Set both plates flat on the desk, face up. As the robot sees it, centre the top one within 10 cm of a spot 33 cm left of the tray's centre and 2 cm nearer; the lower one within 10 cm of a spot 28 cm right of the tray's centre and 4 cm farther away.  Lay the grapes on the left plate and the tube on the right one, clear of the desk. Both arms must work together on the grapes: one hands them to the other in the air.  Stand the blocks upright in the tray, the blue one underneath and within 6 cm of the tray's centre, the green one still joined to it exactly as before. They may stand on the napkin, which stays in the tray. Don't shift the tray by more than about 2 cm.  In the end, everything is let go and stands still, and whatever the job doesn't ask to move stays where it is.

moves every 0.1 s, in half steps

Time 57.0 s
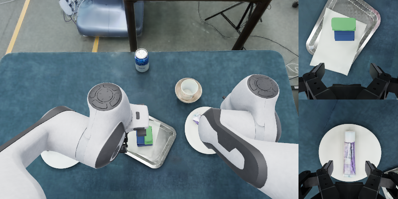C567 R567690305500600500421500438062e558555213 L479681295500600500507500400085e440553204

hold
hold
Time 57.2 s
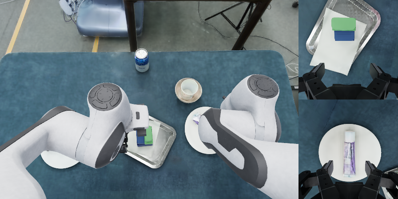C567 R567690305500600500421500438062e558555213 L479681295500600500507500400085e440553204

hold
hold
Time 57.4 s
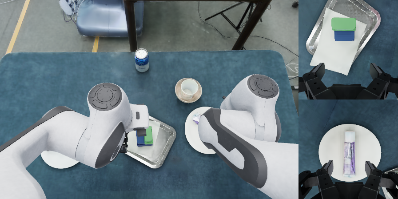C567 R567690305500600500421500438062e558555213 L479681295500600500507500400085e440553204

hold
hold
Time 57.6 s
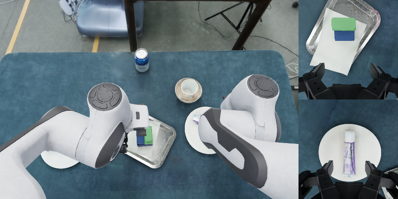C567 R567690305500600500421500438062e558555213 L479681295500600500507500400085e440553204

hold
hold
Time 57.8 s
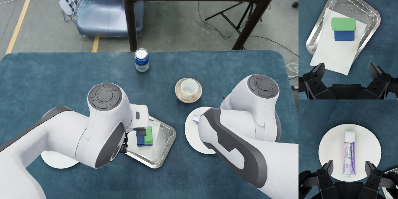C567 R567690305500600500421500438062e558555213 L479681295500600500507500400085e440553204

done
